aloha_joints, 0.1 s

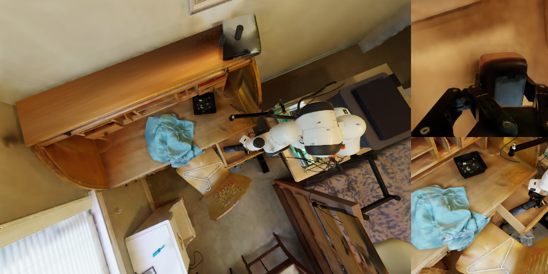R joints -14 42 -5 -146 -24 188 20, 371 -98 -122, 0 0 -100, 24 97 0, 57. Camera 720 -140 1063, -6 -14 -99, -93 37 0
[-0.251, 0.727, -0.091, -2.542, -0.420, 3.279, 0.348, 0.64]

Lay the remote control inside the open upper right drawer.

[-0.236, 0.765, -0.101, -2.524, -0.414, 3.308, 0.358, 0.19]
